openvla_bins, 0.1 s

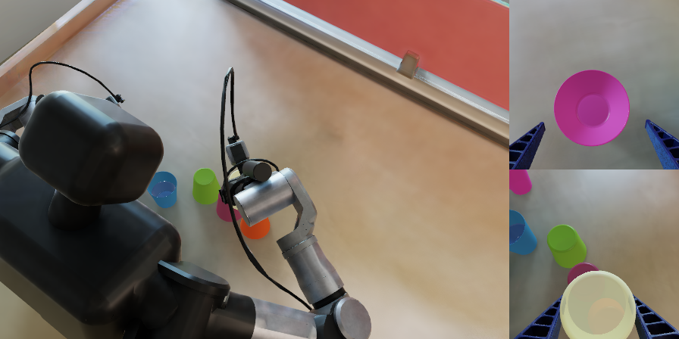R -32 33 1276, -25 -12 96, 92 -35 20, 62. L -353 -76 1447, 49 7 87, 62 67 -40, 102. Camera 1300, 0 -51 -86

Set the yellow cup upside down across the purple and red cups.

128 130 131 128 128 128 141 130 128 132 128 128 128 255
